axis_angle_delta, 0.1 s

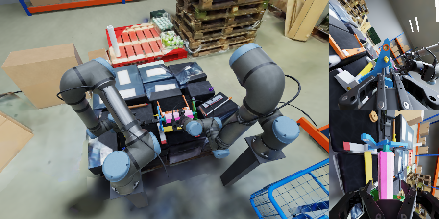R 340 10 207, 72 3 -69, 69 0 72, 87. L 388 175 160, 0 -100 0, -51 0 86, 22. Camera -264 245 1146, 59 -12 -79, -22 -98 -1

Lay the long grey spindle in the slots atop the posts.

right position: 0.0 0.0 0.0; rotation: -0.70 0.10 0.71 0.1; gripper: 8.8
left position: 0.0 0.0 0.0; rotation: -0.55 -0.49 -0.67 0.1; gripper: 0.0
